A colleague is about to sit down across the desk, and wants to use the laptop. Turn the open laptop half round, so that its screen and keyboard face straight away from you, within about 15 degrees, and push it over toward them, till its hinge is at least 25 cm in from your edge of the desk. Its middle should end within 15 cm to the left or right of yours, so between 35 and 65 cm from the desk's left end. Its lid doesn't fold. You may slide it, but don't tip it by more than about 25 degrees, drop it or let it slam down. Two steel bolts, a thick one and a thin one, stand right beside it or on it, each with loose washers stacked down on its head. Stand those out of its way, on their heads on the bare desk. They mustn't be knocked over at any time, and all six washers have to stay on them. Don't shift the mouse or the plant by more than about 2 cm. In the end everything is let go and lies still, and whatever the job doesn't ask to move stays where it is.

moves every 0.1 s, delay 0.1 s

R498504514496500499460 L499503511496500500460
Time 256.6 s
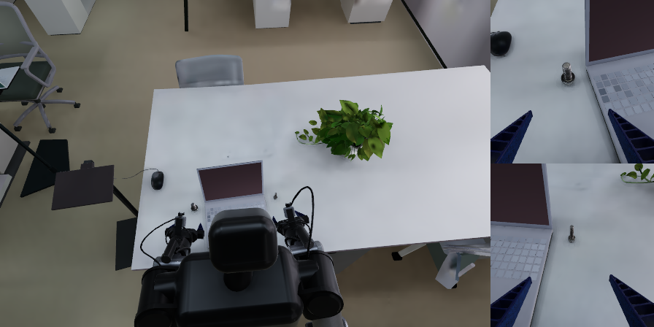C559 R538808368481557580597497525104e562766251 L428811359503558581600502495104e429767237

R495509528492499499460 L499506522492500500460
R495504526495500500460e517511540 L500501521495500500467e478509531
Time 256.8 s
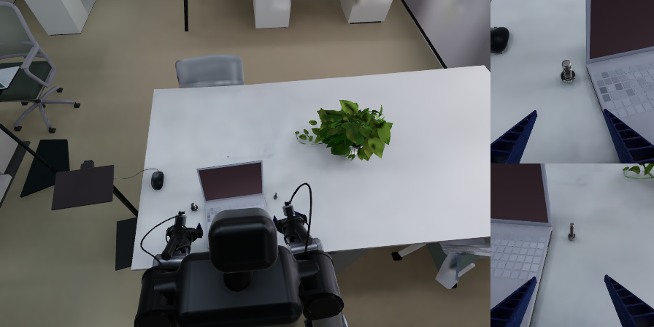C559 R537810373481562576596497526072e563768257 L428812362503563578600502495072e426769242

R497505525495500499476e521506542 L500502520495500500486e472505533
R496510527493498498488 L499506521492502501495
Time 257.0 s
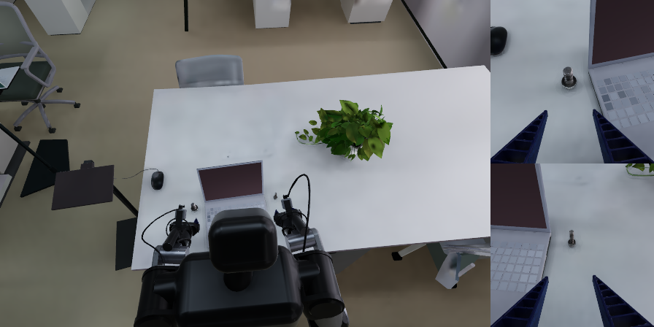C559 R537811377482565573597498526051e565771266 L427813365503566575600501495059e422771249

R494507531493499499500 L500503526493501500500
R497506525494500499500 L498503521494500500500
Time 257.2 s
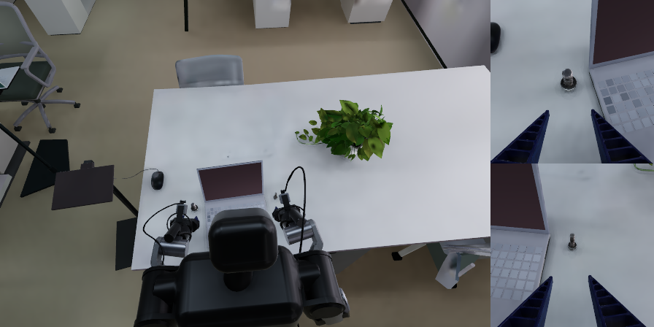C559 R535813383482569570596498527048e566772275 L427814370504570571600501494058e419772256

R498503515497500500500e512498526 L500502512496500500500e486498521
R498503512497500500500e514496522 L499502510497500500500e484497517
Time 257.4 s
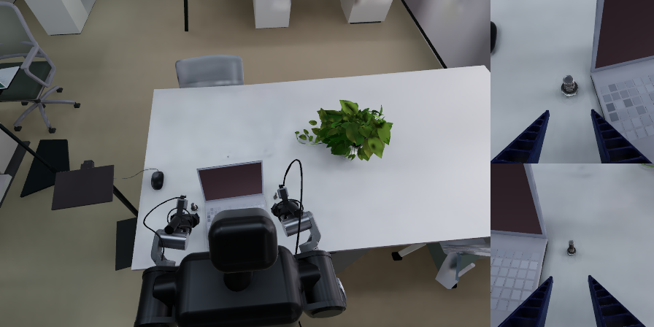C559 R534813387482571568596499526048e567772281 L427814373504572569600500495058e416772261

R499505512496499499500 L500503509497501500500
R497503513497499499500 L500502509497501500500
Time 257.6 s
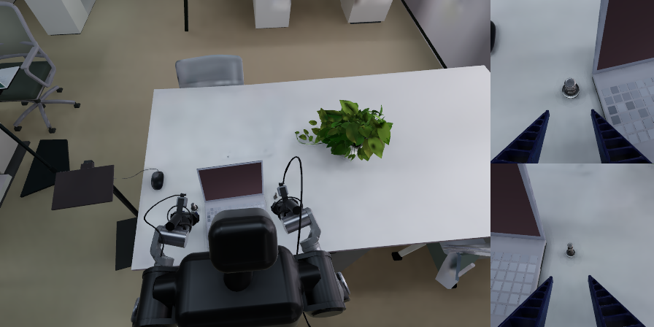C559 R534814389482573566596499527048e569771285 L427815375504574568600500494058e414772265

R499503509 L499502508
R499502508498500500500 L499501507498500500500
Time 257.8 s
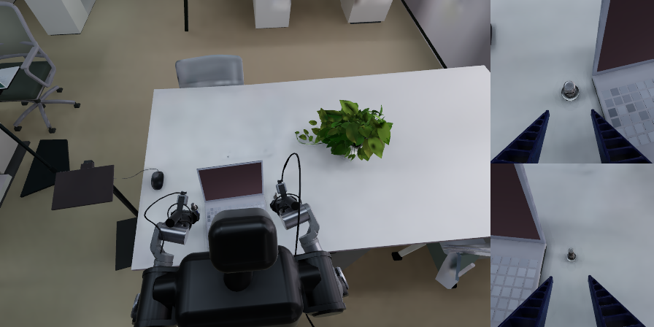C559 R534815391482574565596499527048e568771288 L427815376505575566600500493058e413772267

R499502507e505496513 L499501505
R499501507498500500500e506496513 L499500506498500500500
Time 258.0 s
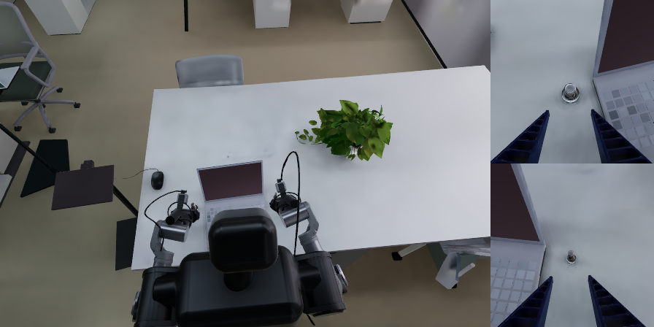C559 R533815393482575564596500527048e569771291 L427816377505576565600500493058e413772269

R500502506 L499501505e493497510
R499502506498500499500 L499500506499500500500e493497510
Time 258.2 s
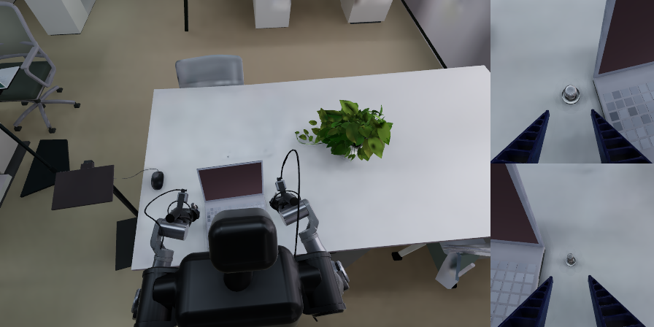C559 R533816394482575563596500528048e569770293 L426816378505576564600499494058e412771271

R500502504 L500501503
R499500502
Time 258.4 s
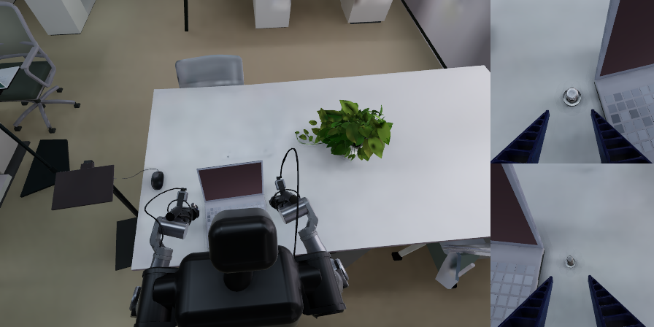C559 R533816395483576562596499528048e569770294 L426816379505577564600499493058e411771272

hold
hold
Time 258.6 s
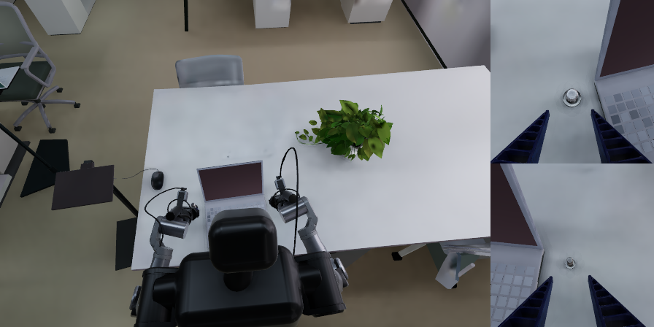C559 R533816395483576562596499528048e569770295 L426816379505577564600499493058e411771272

hold
R498507506 L502507506
R497515512 L503515512
R496519514 L504519515
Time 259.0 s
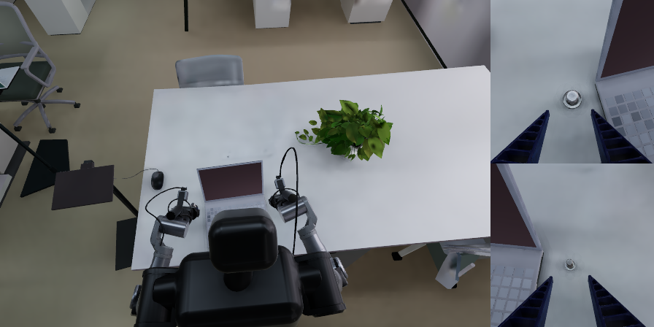C559 R532819397483576562596499527048e568770296 L426819381505577564600499494058e412771274

R496519514 L503519515
R496517513 L503517514
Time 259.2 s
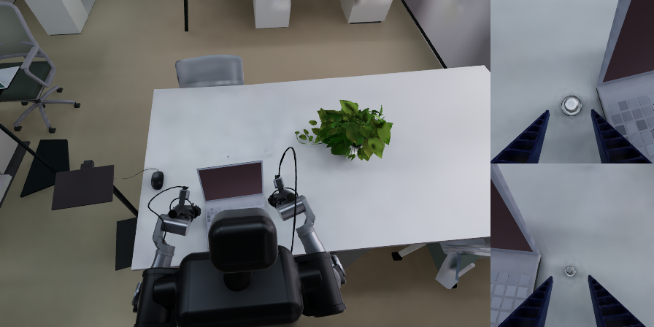C559 R531822400483576562596499527048e566770298 L427823385505577564600499494058e413771276

R497516512 L503516512
R498509507500500500460e503497507 L502509507500500501460
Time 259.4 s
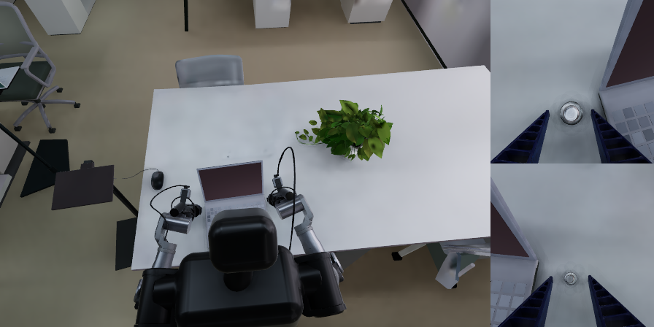C559 R531826403483576562596499527048e565770300 L427826387505577564600499494058e414771278

R499503502500500500460e505498503 L501503502500500501460e497498504
R501500500500499500465 L501500501500500500460e495498502
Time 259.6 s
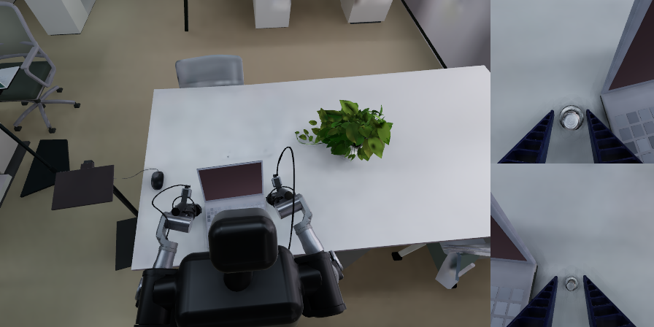C559 R530826403483576562596499527016e565769301 L427827388504577564600500494026e414771279

R500500500500499500484 L500500500500501500475
R501500500500500500492 L501499500500500500483
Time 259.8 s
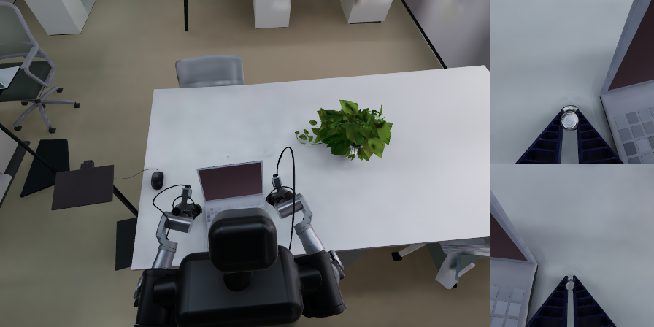C559 R530826403482576562596500528009e566769301 L427827388504577564600500494019e413771280

R501500500500500500492 L500499500500500500483
R501500500500500500492 L501500500500500499483
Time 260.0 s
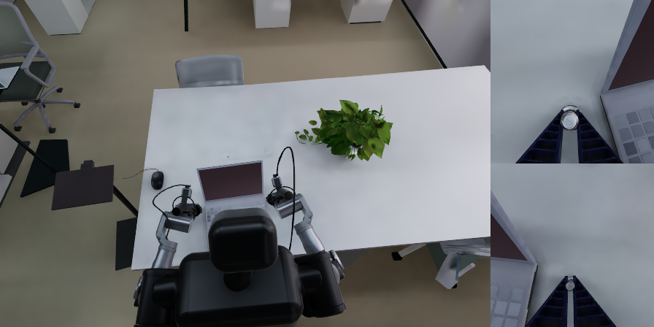C559 R530826403482576562596500528009e566769301 L427827388504577563600500494019e413771280

R501493500 L501492500
R500485500 L499484500
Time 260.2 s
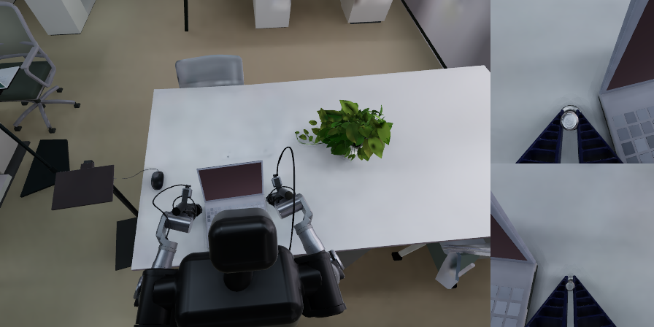C559 R531826403483577562596499528009e566769301 L428826387505578563600499493019e413771280

R500477502 L499476502
R499474502 L500474503
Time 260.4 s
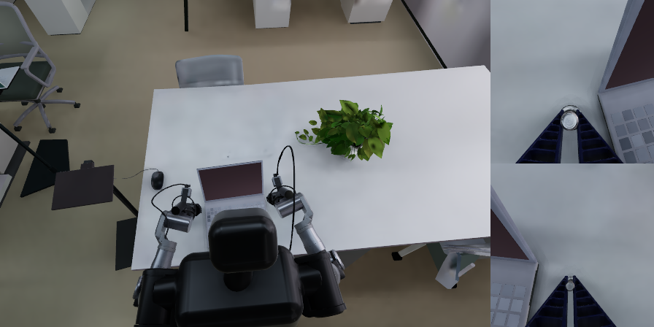C559 R530822402483577561596500528009e567769302 L427822387505578563600499494019e412770280

R500483502 L500482503
R499493501 L500492502
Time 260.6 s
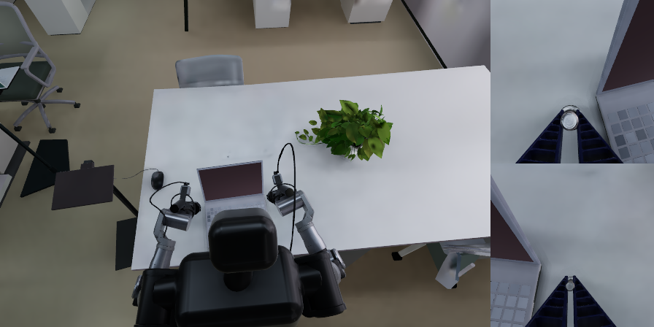C559 R530818403482576562596499528009e567768302 L427818387505577563600499493019e412770280

L500498501
hold
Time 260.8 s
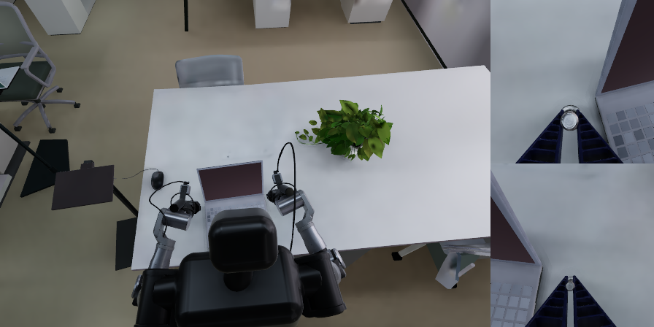C559 R530818403482576562596500528009e567768302 L427818388505577563600499494019e411770281

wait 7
R513500493500501500492 L496500494500502500490
R526500487500502500492 L492500489500504500490
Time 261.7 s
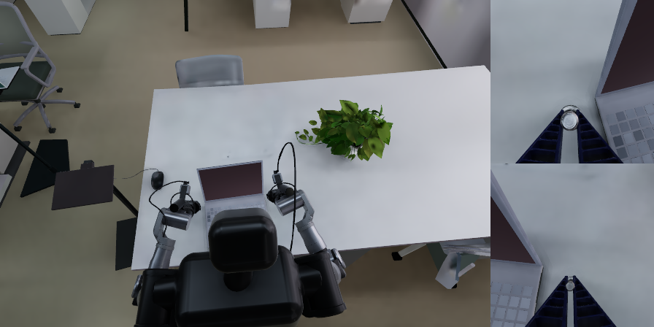C559 R532817402482576562596500527009e569768301 L428817387506577564600499492019e410770280

R534501483500503499492 L488502485500504501490
R532500483501503499492 L489502485500504501490
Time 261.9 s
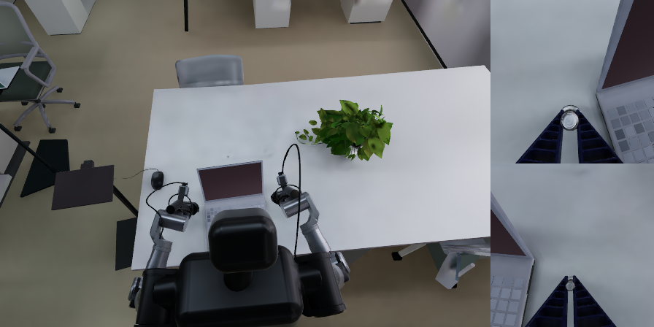C559 R539818399484577562597500525009e572768297 L425817384507577564599499489019e408769277

R532501482500503500492 L490502484500504500490
R533501482500503500492 L488502484500505500490
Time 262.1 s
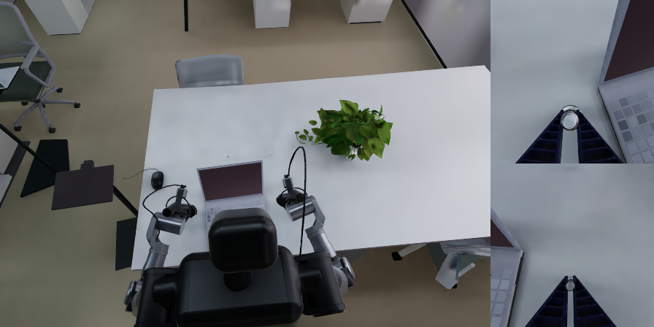C559 R545818395485576563597500523009e576767293 L424817381509577563599499486019e406768274

R534500483500503500492 L488503483499505501490
R533500483500503500492 L487503483499505501490
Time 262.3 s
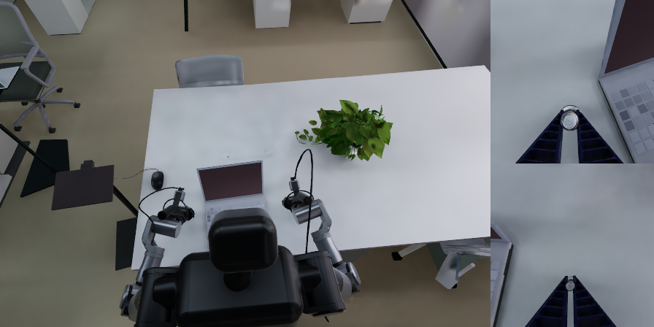C559 R552818392486576563598500521009e580766288 L421818378511577563598500483019e403767271

R520500490 L493502489
R520501489500502499492 L493503492500502500490
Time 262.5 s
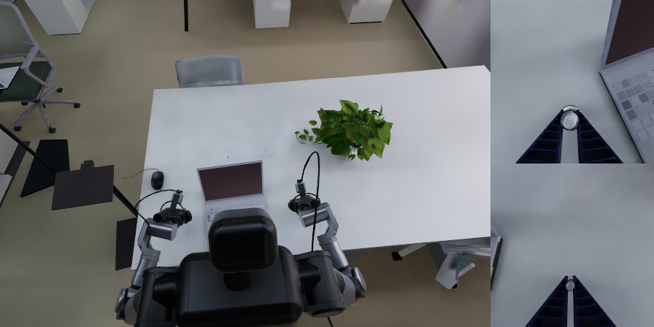C559 R558818390488577563598500519009e582765285 L419818375513577562598500480019e401766269

R525500486501502500492 L495504491500503500490
R535501482500503499492 L491506488500503501490
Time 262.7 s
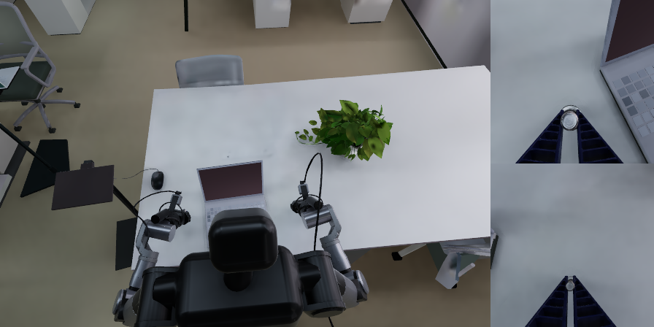C559 R562818388489576564598500518009e584764282 L419818374515577562598499478019e400765267

R521501489 L495504492
R520500490500502500492 L497507495
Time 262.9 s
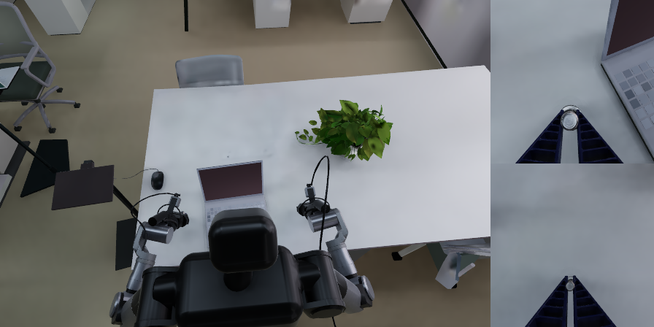C559 R568818385491577564599499516009e586762279 L418819372515577562597500476019e399764265

R525500486500502500492 L498510497
R535501482500503499492 L498514495
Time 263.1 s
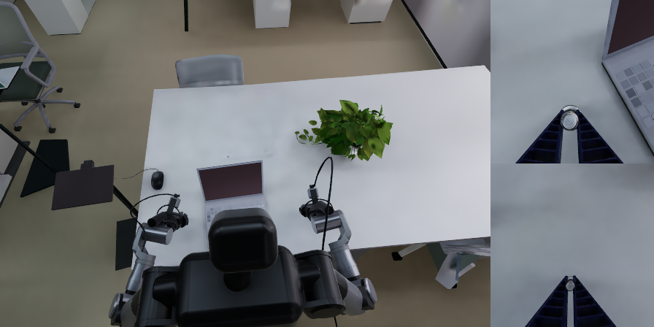C559 R573818383491576564599500514009e588761276 L417820373515577563597500476019e399764265

R520500489 L499510496
R517504491500502500492 L500509497
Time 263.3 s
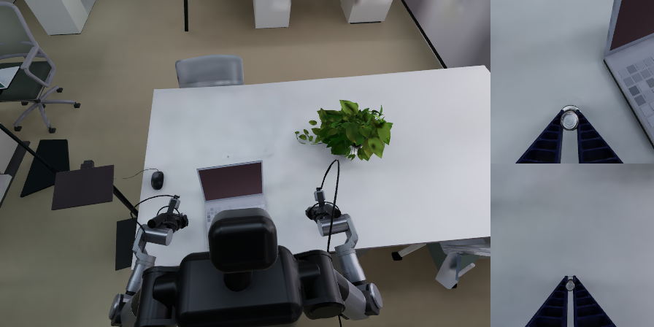C559 R578818380492576564599499513009e590759273 L417822372515577562597500476019e399764264

R516507491 L500508498
R520509489499502499492 L501509497
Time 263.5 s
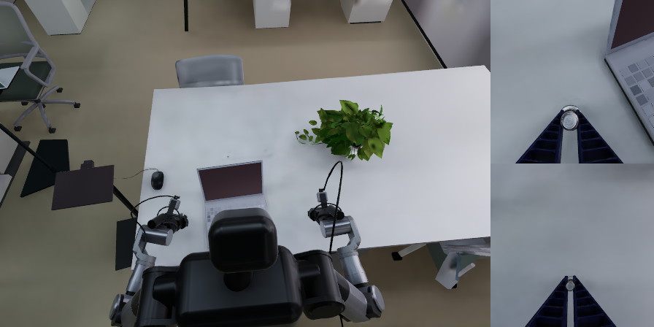C559 R581819379492576565599500512009e591758271 L417823372515577562597500476019e399764264

R515507492 L500507498
R507508497 L500507498
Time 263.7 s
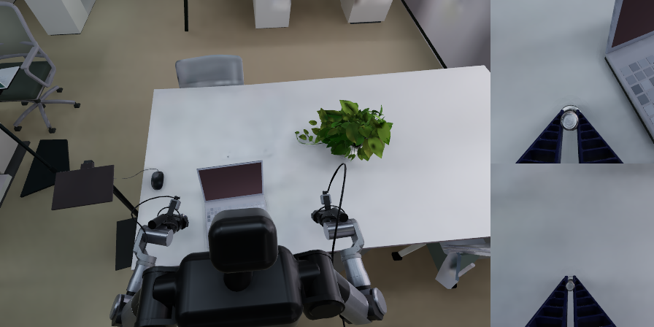C559 R584820377493576564599500511009e591758270 L417824372515577562597500476019e400765264

R503510499 L500506498
R500511499 L501505498
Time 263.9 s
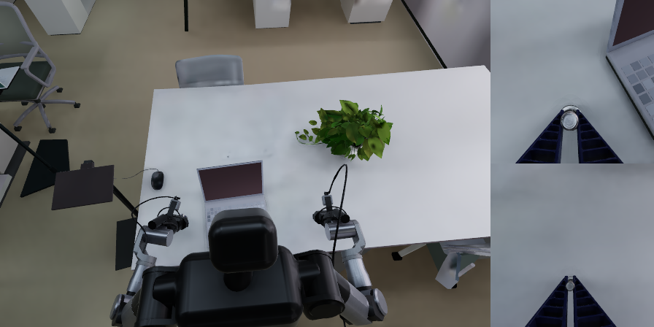C559 R585822377494577564599499511009e591758269 L417825372515577562597500476019e400765264

R499509500 L501504498
R499508501 L501504498
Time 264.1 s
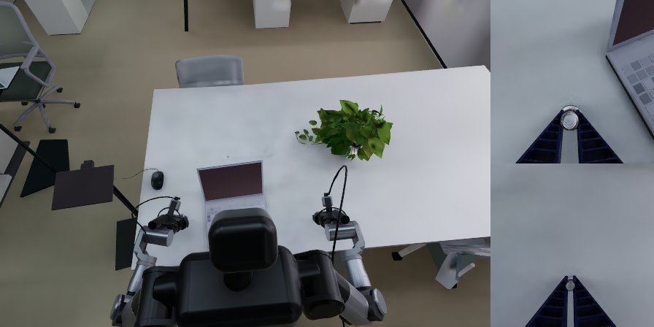C559 R585824377494577564599499511009e591758269 L417825372515577562597500476019e400765264

R499505501 L500504498
R499505500 L500505498
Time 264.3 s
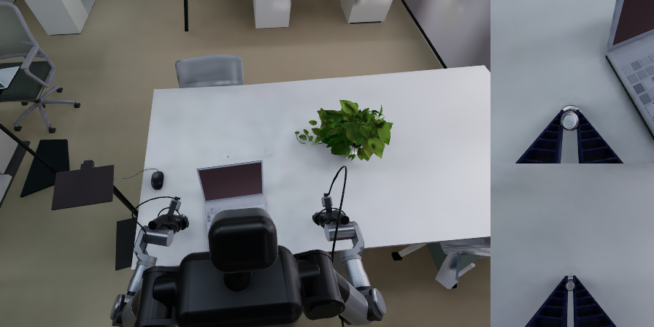C559 R585825377494577564599499511009e590758269 L417825372515577562597500476019e400765264

R499506501 L500506498
R498507500 L501506498
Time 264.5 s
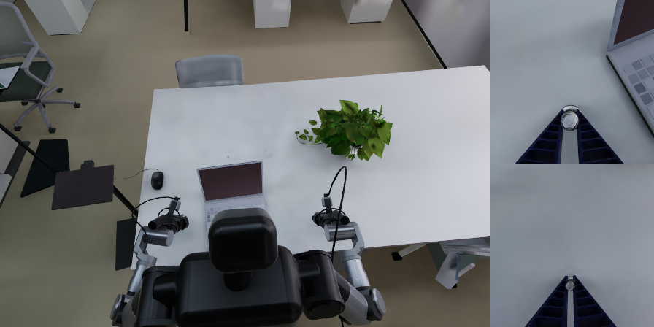C559 R585826377494577564599499511009e590758270 L417826372515577562597500476019e400765264

R498504501 L501505498
R498502500 L501503498
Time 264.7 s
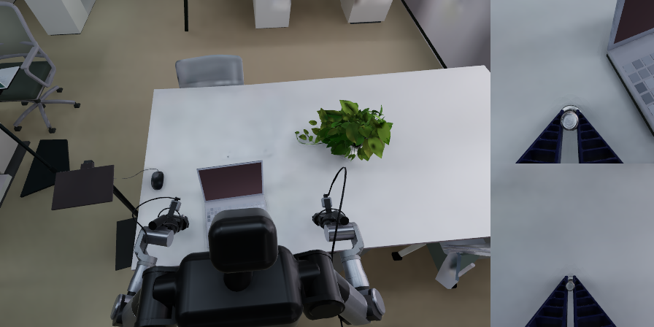C559 R585826377494576564599499511009e590759270 L417826372515577562597500476019e400765264

R499502500 L500503498
R499502500 L501502498
R499502499 L501502498
R499502499 L500502498
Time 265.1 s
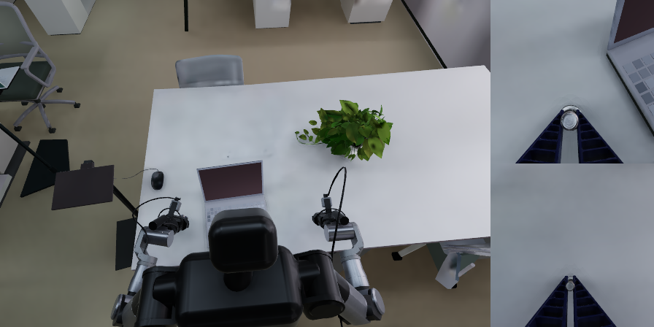C559 R585826377494576564599499511009e590759270 L417826372515577562597500476019e400765264

R499502499
R499502499
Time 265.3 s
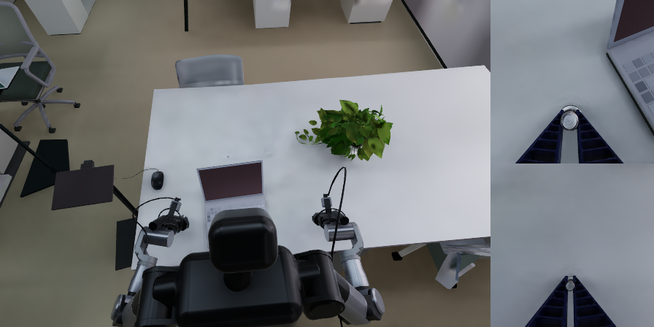C559 R585826377494576565599499511009e590759270 L417827371515577562597500476019e400765264

R499502499
R499502499
R499502499500500500531 L500500500500500500531
R499502499500500500531 L500500500500500500531
R499501499500500500524 L500501500500500500525
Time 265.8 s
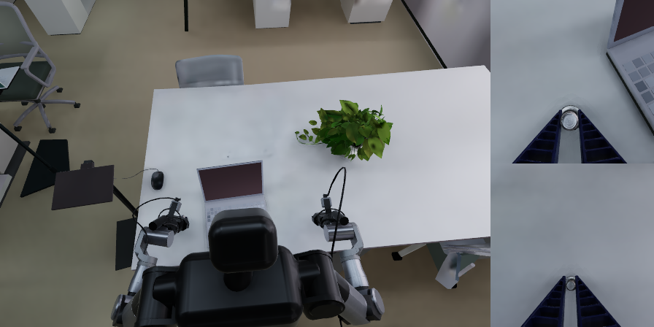C559 R584827377493576564599499511033e590759270 L417827371515577562597500476042e400765264

R501499500500500500506 L500501500500500500507
hold
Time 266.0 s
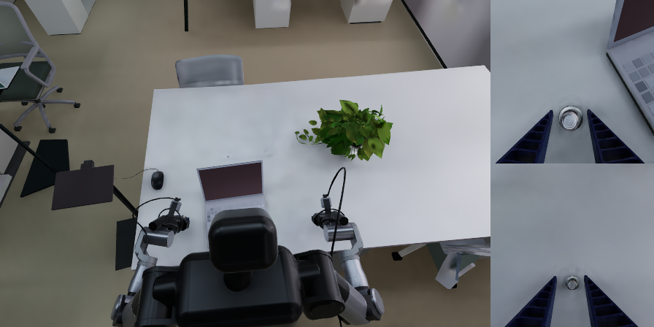C559 R584827377493576564599499511039e589759270 L417827372515577562597500476048e400765264

hold
hold
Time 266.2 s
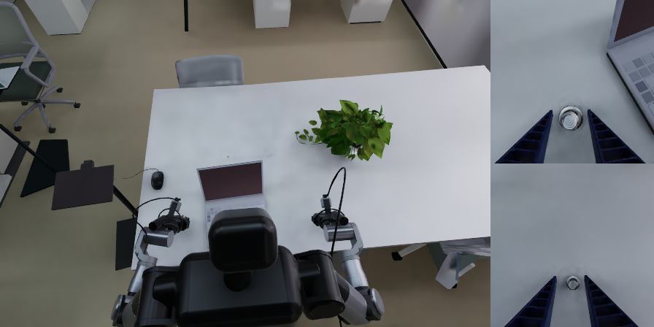C559 R584827377493576564599500511039e590759270 L417827371515577562597500476049e400765264

R501491499 L500484498
R501482497 L499468495
R500471497 L502451503500504501524
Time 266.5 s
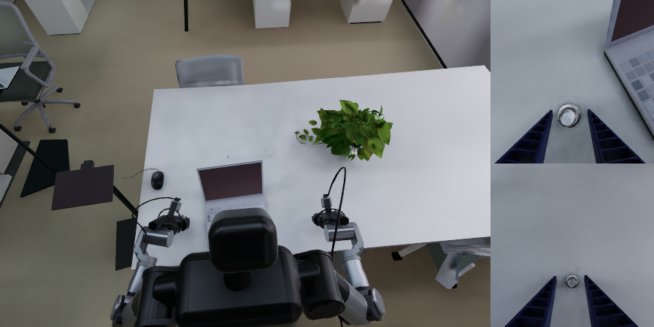C559 R585824376493577564599499511039e591758269 L417821370515577561597500476049e398764264

R499466497 L507446508499507502524
R496463503501504500534 L512441519500511503514
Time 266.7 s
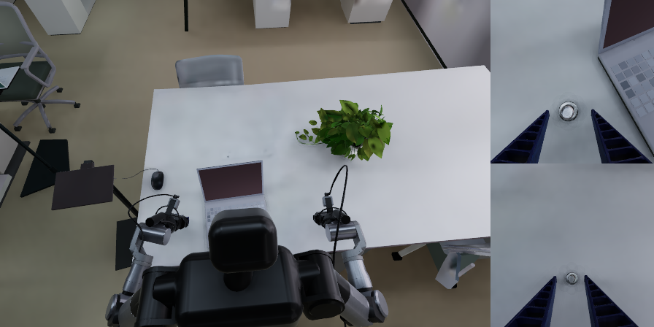C559 R585817375493577564599499511039e592756268 L419811371518579559596500472071e395761267

R493462507500507501534 L515443522500513504500
R488461511501508501522 L515443525500514504500
